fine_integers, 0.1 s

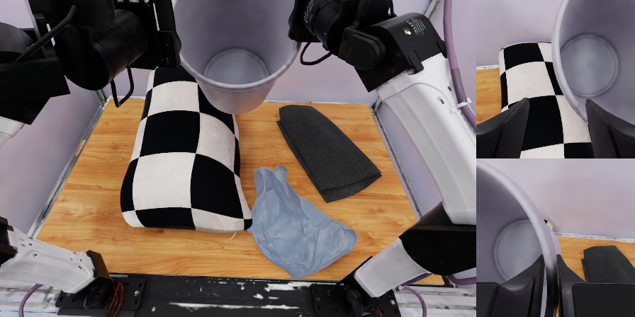R 393 -121 497, 98 17 -11, 16 -98 -9, 11. L 294 118 499, 98 -13 -15, -13 -99 0, 56. Camera -124 -25 712, 62 1 -78, 3 -100 1
39289,-12053,49673,-22174,-980,-19691,1077,29439,11811,49945,23117,-1462,19902,5619

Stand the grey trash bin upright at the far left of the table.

39291,-12052,49668,-22175,-981,-19691,0,29867,11303,52114,22208,-1183,20630,5636
